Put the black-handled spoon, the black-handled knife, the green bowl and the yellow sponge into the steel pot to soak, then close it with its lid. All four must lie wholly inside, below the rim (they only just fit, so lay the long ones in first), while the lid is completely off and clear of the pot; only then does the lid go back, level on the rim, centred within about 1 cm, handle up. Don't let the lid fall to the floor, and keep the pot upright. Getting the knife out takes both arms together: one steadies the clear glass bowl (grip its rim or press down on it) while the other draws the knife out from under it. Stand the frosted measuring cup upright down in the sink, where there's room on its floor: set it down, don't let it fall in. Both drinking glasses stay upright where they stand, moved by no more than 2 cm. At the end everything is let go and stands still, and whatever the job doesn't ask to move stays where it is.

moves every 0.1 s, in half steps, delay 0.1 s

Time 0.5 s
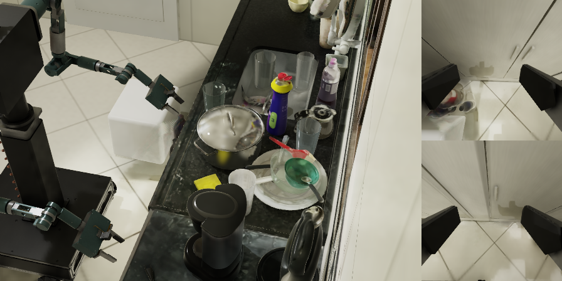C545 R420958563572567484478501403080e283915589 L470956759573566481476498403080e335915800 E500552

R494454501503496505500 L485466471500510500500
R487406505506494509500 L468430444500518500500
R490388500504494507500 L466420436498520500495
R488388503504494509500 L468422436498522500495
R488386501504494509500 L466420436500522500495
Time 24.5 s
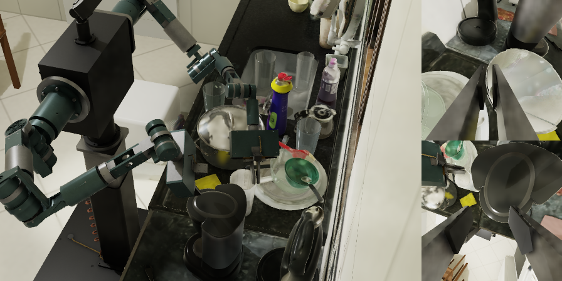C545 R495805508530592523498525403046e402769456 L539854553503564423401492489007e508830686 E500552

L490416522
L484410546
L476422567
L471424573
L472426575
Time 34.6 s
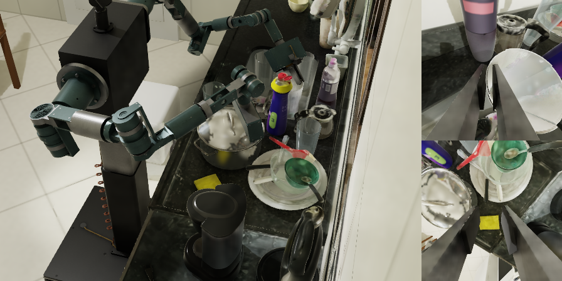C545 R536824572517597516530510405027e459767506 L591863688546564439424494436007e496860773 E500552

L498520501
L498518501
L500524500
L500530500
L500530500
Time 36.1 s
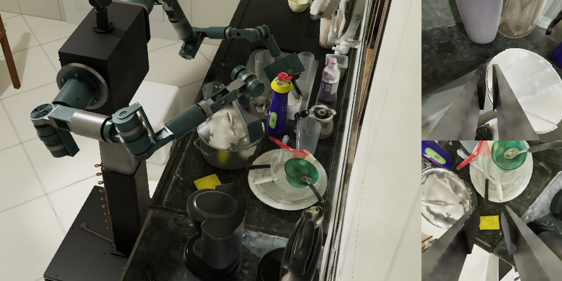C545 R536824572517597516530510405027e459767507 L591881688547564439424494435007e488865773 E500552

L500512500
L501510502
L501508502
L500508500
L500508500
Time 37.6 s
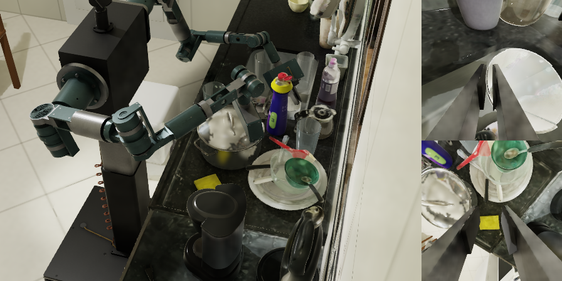C545 R536824572517597516530510405027e459767507 L592888689547564439424494435007e485868771 E500552

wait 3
L500502500
L498506501
L498508501
L500508500
L500508500
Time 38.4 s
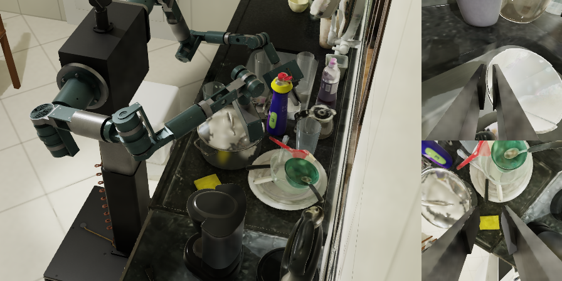C545 R536824572517597516530510405027e459767507 L591890689547564439424494435007e485868771 E500552

L500508500498498501500
L500500500500500500500
L500500500500500500500
hold
hold
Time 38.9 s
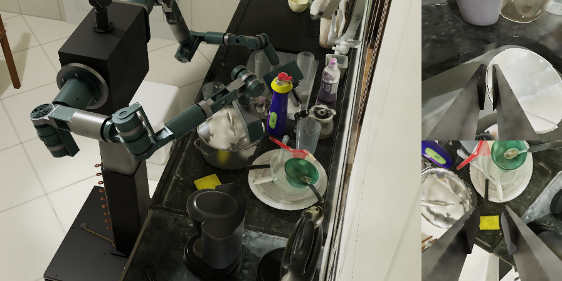C545 R536824572517597516530510405027e459767507 L592890688547563439424493435007e484868771 E500552

hold
L500500500500500500534
L500500500500500500534
L500500500500500500515
hold
hold
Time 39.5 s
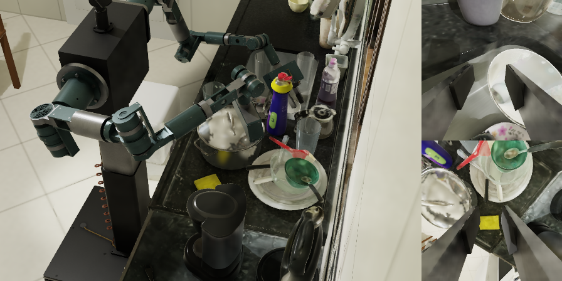C545 R536824572517597516530510405027e459767507 L592890688547563439424493435040e485868771 E500552

hold
L489456514
L478410525
L490396507512494505500
L500394485521488508500
L504388472522488510500
L504390465524488512500
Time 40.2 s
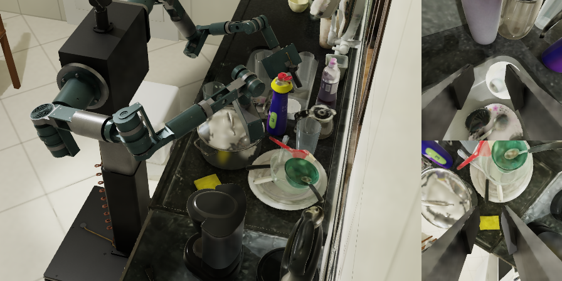C545 R536824573517597516530510405027e460767507 L588870690545573449429495430040e496861770 E500552

L498386459518486511500
L487388456509486510500
L480392454505486511500
L478394452503486512500
L478392454503486512500
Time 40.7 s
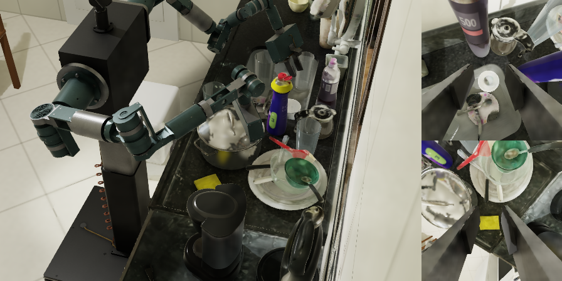C545 R536824573517597516530510405027e460767507 L584842680541585465440496420040e520842753 E500552

L478392452501486512500
L478394452503484510500
L476394455503484510500
L474394453503486512500
L474394453504486513500
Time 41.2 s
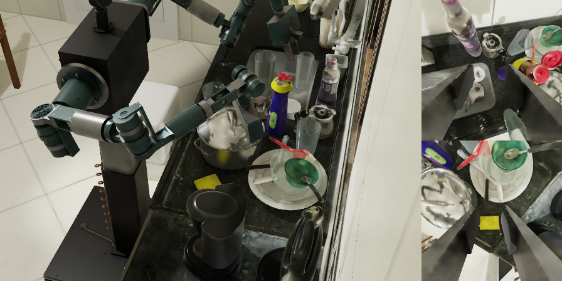C545 R536824573517597516530511405027e460767507 L577816668534591474453492412040e531820732 E500552

L488436472502492506500
L497478490e498488478
Le497506488
hold
hold
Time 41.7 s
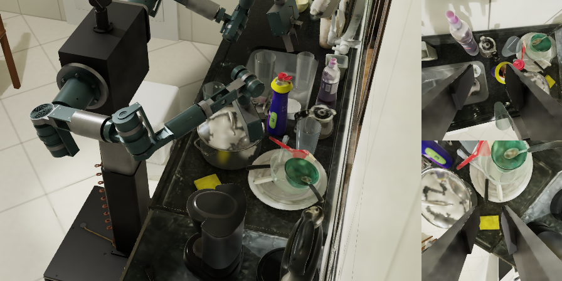C545 R536824572517597516530511405027e459767506 L575804663532592477458492410040e533808722 E500552

hold
L500504487499498502500
L501506475497494503500
L500504473497494503500
L500506473497496503500
L501506475499496502500e491504469
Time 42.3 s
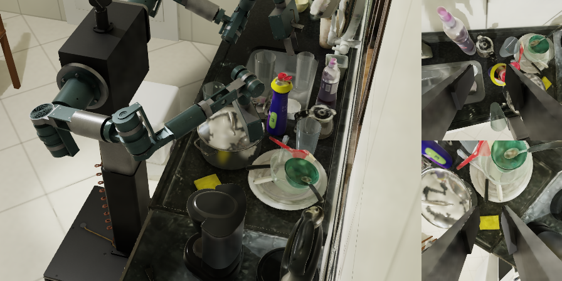C545 R536824572517597516530511405027e459767506 L575805659530592476461489408040e532808719 E500552

L500506473499494502500e491504469
L500504471497494503500
L501504481
L500504479498496501500
L499504475497494503500
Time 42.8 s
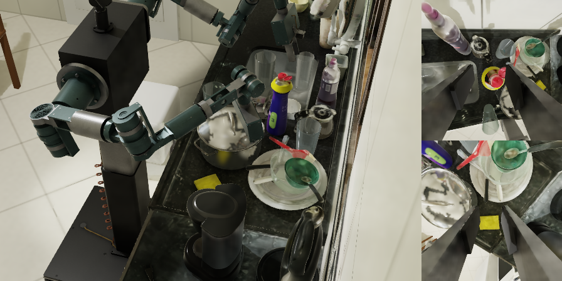C545 R536824572517597516530511405027e459767506 L576807651530592476466486407040e530808713 E500552

L498506473497496503500
L500506473499496502500
L500506473499494502500
L500504473497494503500
L500504473497496503500
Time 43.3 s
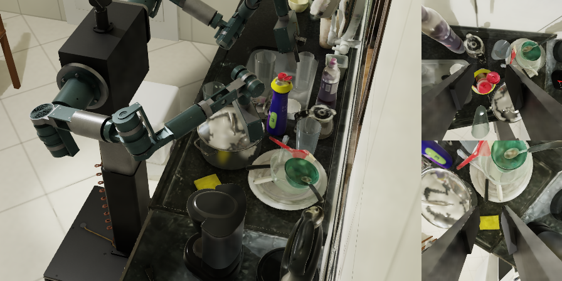C545 R536824572517597516530511405027e459767506 L576809645528593475471484406040e529808709 E500552

L501504481
L501504481498496501500
L501504475497494503500
L500504473497494503500e501488496
L501506475499494502500e501488498
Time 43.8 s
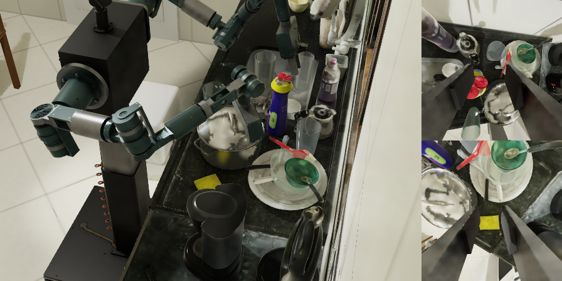C545 R536824572517597516530511405027e459767506 L576810638527593474475480405040e528807705 E500552

L501506475499494502500
L501506475497494503500
L500504473
L500502479498496501500
L499504482499494502500
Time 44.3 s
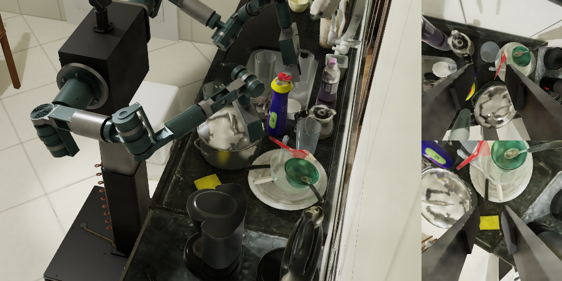C545 R536824572517597516530511405027e459767507 L576812631526593473481478404040e527804703 E500552

L499506475499496502500e501486498
L500504473497496503500e502484499
L503504474497494503500
L500506473499494502500
L498506473498496501500
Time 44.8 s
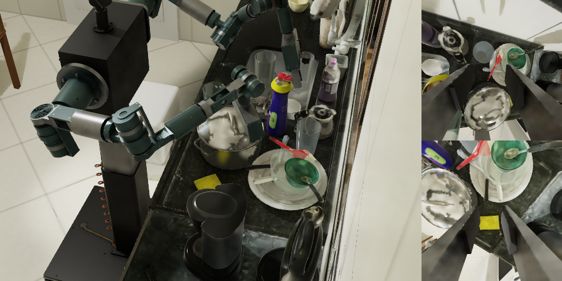C545 R536824572517597516530511405027e459767507 L576813624525593472486475404040e527802701 E500552

L499504475496496501500
L501504481
L501502483499496502500e502482499
L501502481e502480499
L501502483500496500500
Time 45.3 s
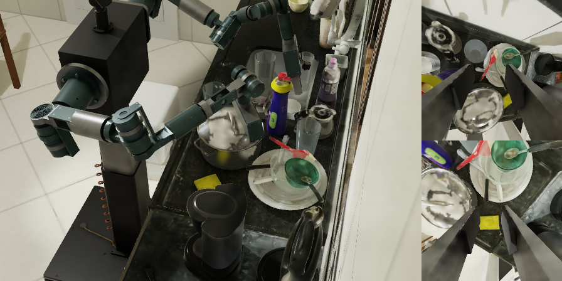C545 R536824572517597516530511405027e459767507 L577815618525593471490473404040e525799698 E500552

L500504485499496502500
L500504485
L500502487498498501500
L499500490
L499502490500496500500
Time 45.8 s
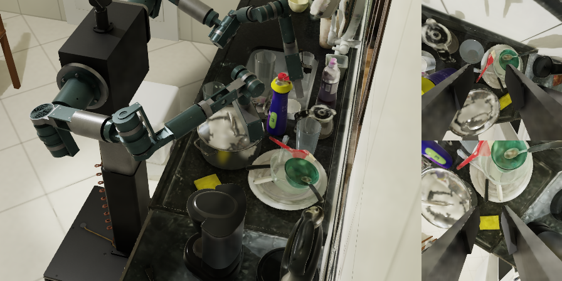C545 R536824572517597516530511405027e459767507 L577815614524593471493472404040e524797696 E500552

L499502490
L500500492499498502500
L500502494
L500502492
L500502492
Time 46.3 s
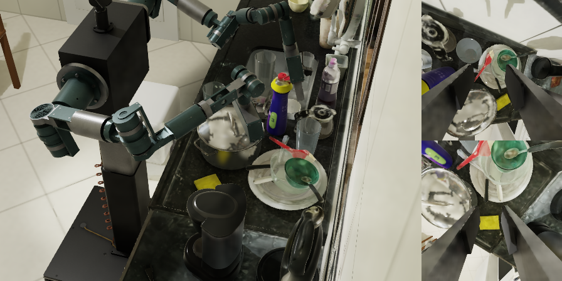C545 R536824572517597516530511405027e459767507 L577816612524593471496471404040e523797694 E500552

L499500490498498501500
L500500492
L500502492
L500502492
L498502492499498502500
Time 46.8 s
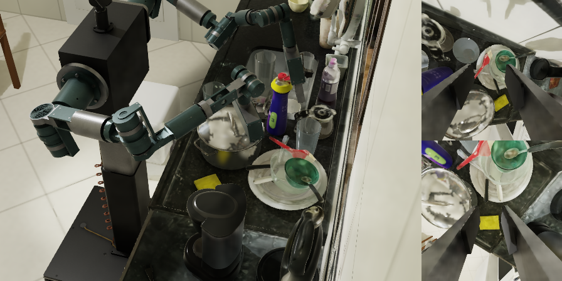C545 R536824572517597516530510405027e459767507 L577816610524592470497470405040e521797691 E500552

L500500492
L499500496
L497500497
hold
hold
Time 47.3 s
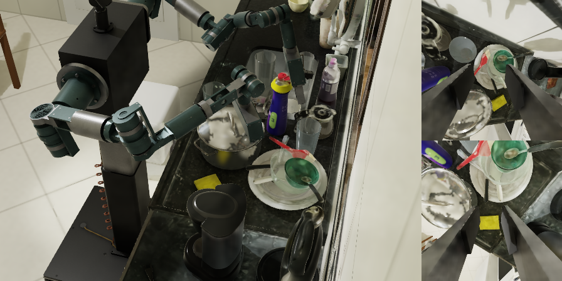C545 R536824572517597516530511405027e460767507 L577816608524592470498469405040e520797689 E500552

hold
R503510503498500501500 L498512499
R504522507496500501500 L496522495498498501500
R505524509 L496528493498496501500
R506524507499500502500 L496528495e512514519
R506524507497500503500 L496528495498496501500e515508523
R507524508 L499528498
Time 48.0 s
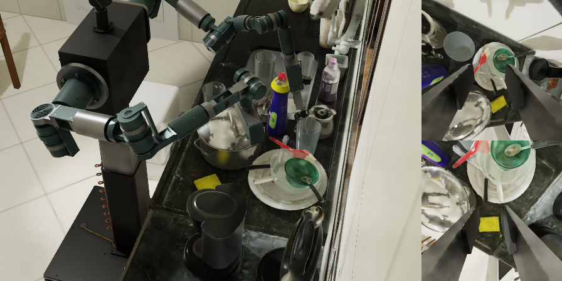C545 R537830574515598513529508405027e462769509 L576822607525592469500468405040e521801691 E500552

R505524509499500502500 L499530496
R504516505 L499518496
R504516507498500501500 L497518497498496501500e508504514
R506522507 L496524495e509508518
R504524507497500503500 L499528496
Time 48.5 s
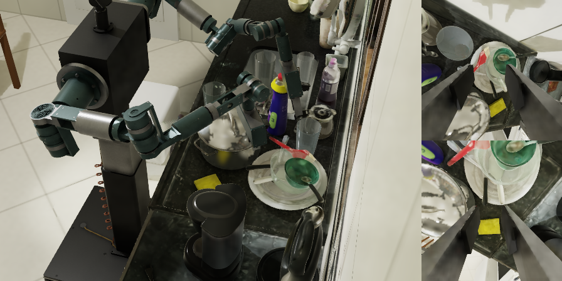C545 R539834576515598512529507405027e464771512 L575827605525591468502467406040e522804693 E500552

R504524507 L499528496498496501500
R507524510498500501500 L496528495
R507524508496500501500 L496528495
R505524509 L496526495498498501500e506506513
R504516505 L497518497e508498514
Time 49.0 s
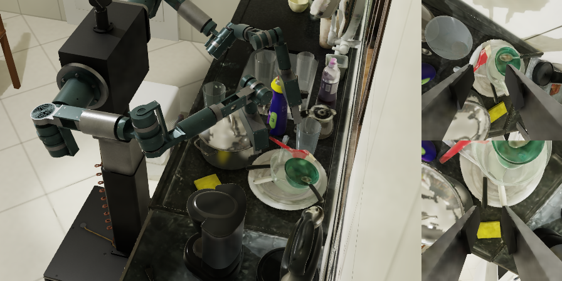C545 R540841578513599509529505404027e467773515 L575835604526591468504466406040e522809694 E500552

R504516505499500502500 L500518500500496500500
R506522507 L499524496
R507524508497500503500 L496528495
R505524509 L496528493498496501500
R505524509 L496528493
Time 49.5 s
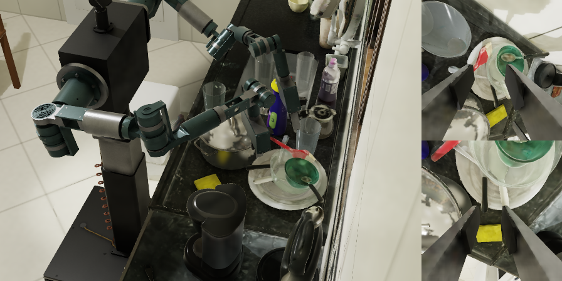C545 R542846579511599508528504404027e469776519 L575841603526591468507465407040e523811696 E500552

R506524507498500501500 L496528495e506504513
R506522507497500503500 L497524497498498501500e508500514
R504516507 L500516500
R502514508 L499518498500498500495
R504516505498500501500 L499518496500496500495
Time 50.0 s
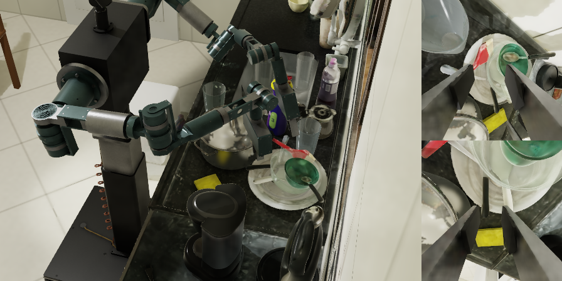C545 R543852581510599506528503404027e471778522 L574847602527590467509464407039e524814698 E500552

R503516503 L497518497
R504514505 L497516497
R504512505498500501500 L497514497498498501500
R501510504 L499512498
R501510504 L499512498
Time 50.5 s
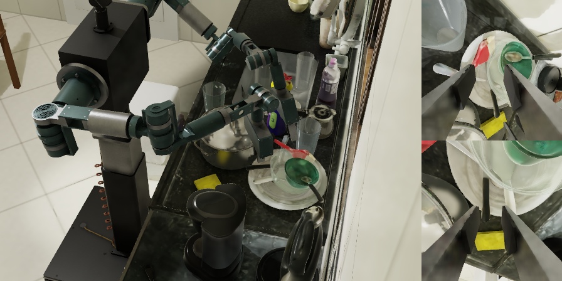C545 R544855582509599505528502404027e472780524 L573851601528590467511463408037e523817698 E500552

R503510503 L499510498
R503508503499500502500 L498510499
R501506502 L499508498
R501506504 L499508498498498501500
R502508501 L499506498
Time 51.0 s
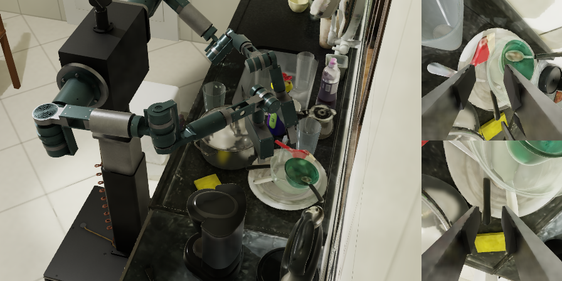C545 R545858583508600504528501404027e473781526 L573853600528590466511462408037e523818698 E500552

R502508501 L498508499
R501506504 L499508498
R501506504498500501500 L499508498
R502506501 L498508499
R502506501 L499508498500498500500
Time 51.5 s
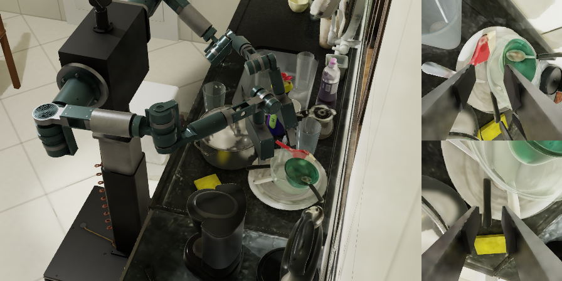C545 R545859584508600503528501404027e473782527 L573855599528590466512462408037e522819698 E500552

R501508502 L499508498
R501508504 L499508498
R501504502 L500504500
hold
hold
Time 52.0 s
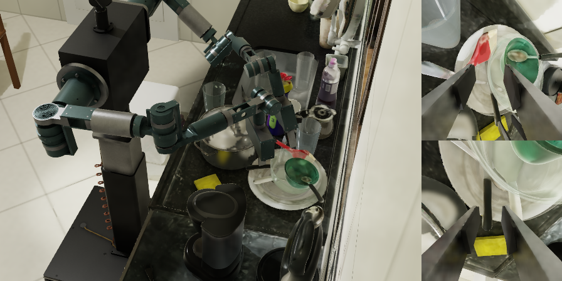C545 R545861584508600503528501404027e474783528 L573857599528590466512462408037e522820698 E500552

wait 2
R498506501 L499510496
R497510503498502501500 L498518492
R495512504 L498520492
R495510504 L500518492499498502500
R494510502 L500516494
R496508501 L498516494
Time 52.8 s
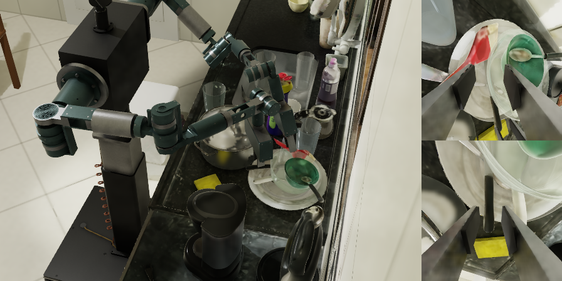C545 R544863585508600502527500404027e474784528 L573861597528590466513461409037e521822697 E500552

R496508501 L498514494
R496508501500502500500 L501512496
R496506501 L501510496
R499506502 L499510496
R499506502 L499508496
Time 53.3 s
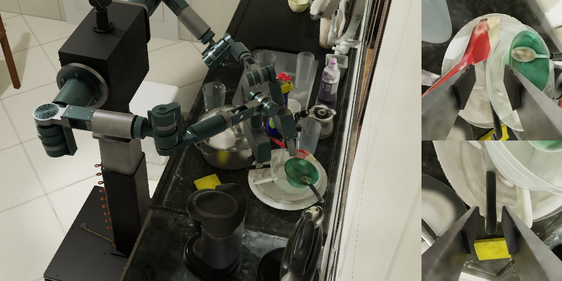C545 R543865585508600502527500404027e474785528 L573864596527590466514461409037e520822696 E500552

R498504501 L499508498
R498502501 L499508498
R498504501 L499506498
R498506501
R500508500
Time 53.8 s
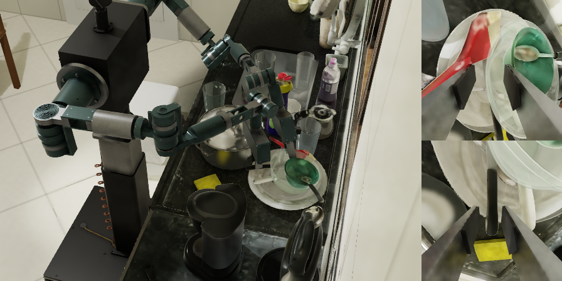C545 R543867586508600502527500404027e474785528 L573866595527590466514461409037e520823696 E500552

R500508500
R500508500
R500506500
R500506500
R500508500
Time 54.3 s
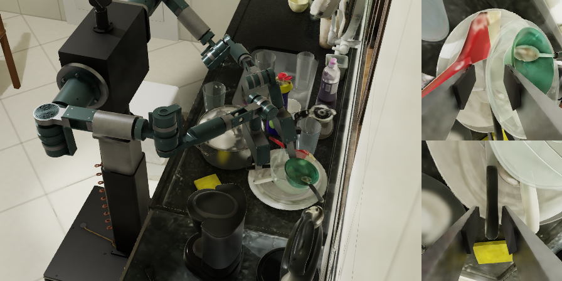C545 R543869586508600502527500404027e474786528 L573866595527590466514461409037e520823696 E500552

R500506500
L500500500500500500493
L500500500500500500493
L500500500500500500487
L500500500500500500487
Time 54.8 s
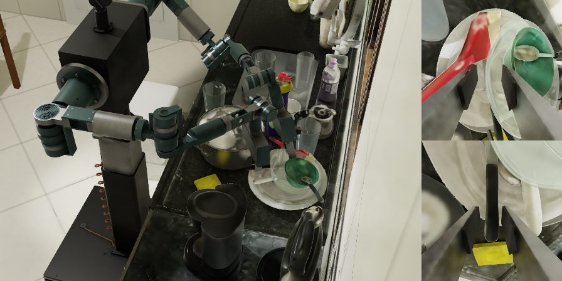C545 R543870586508600502527500404027e474787528 L573866595527590466514461409027e520823696 E500552

L500500500500500500487
L500500500500500500488
L500500500500500500491
L500500500500500500494
L500500500500500500495
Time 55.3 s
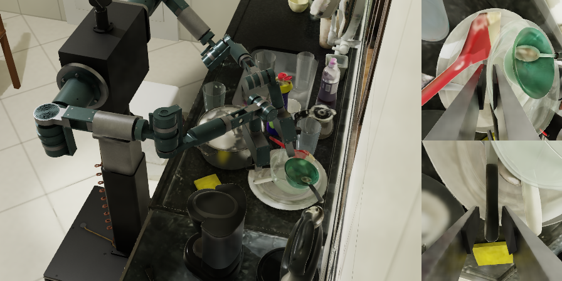C545 R543870585508600502527500404027e474787528 L573867595527590466514462409007e520823696 E500552

L500500500500500500495
L500500500500500500495
L500500500500500500495
L500500500500500500514
L500500500500500500495
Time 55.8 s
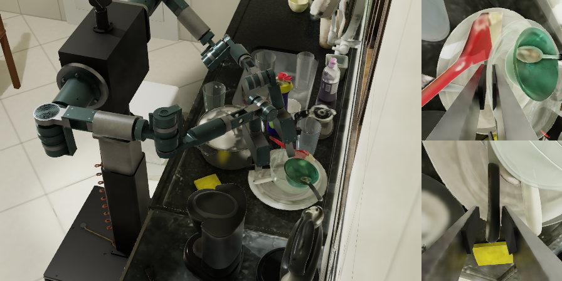C545 R543870585508600502527500404027e474787528 L573867595527590466514462409010e520823696 E500552

L500500500500500500491
L501500502500500500495
L500500500500500500495
R500502500 L500500500500500500495
R500504500 L500500500500500500514
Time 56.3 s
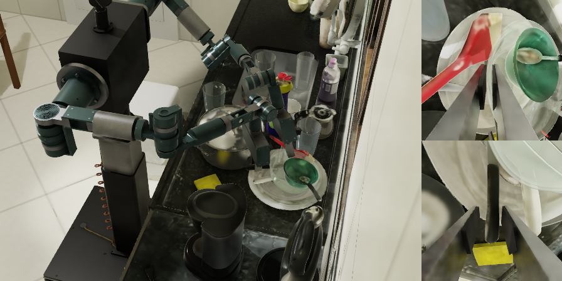C545 R543870586508600502527500404027e474787528 L573867596527590466514462409006e520823696 E500552

R498506501500502500500 L500500500500500500495
R498506501 L500500500500500500491
R500506500 L500500500500500500495
R500500500 L500500500500500500495
R500500500 L500500500500500500495
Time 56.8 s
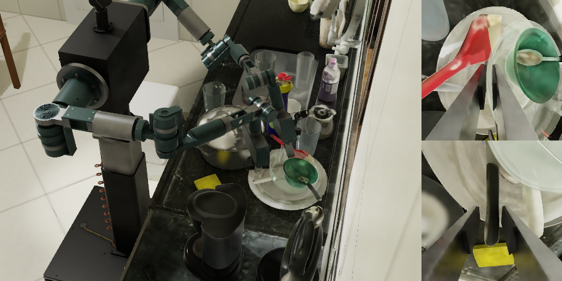C545 R543871586508600502526500403027e474787528 L572867595527590466513462409006e520823696 E500552

R500500500
R500498500
R500496500
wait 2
R500498500
R500498500500500500473
R500500500500500500473
R500500500500500500484
R500498500500500500484
